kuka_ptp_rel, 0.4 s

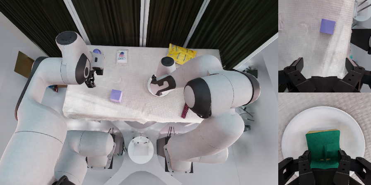R joints -2 17 16 -146 -14 162 8, 428 -126 27, -1 0 -100, -44 -90 0, 48. L joints 1 -42 1 -153 0 112 45, 332 257 317, 2 -2 -100, -100 -3 -2, 85. Camera -1 10 1060, 33 1 -94, 5 -100 1

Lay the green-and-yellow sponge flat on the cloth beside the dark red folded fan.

R: PTP_REL {A1 -5.41, A2 -7.11, A3 3.51, A4 -1.14, A5 6.82, A6 -5.49, A7 -10.17}
R: GRIP(8.3)
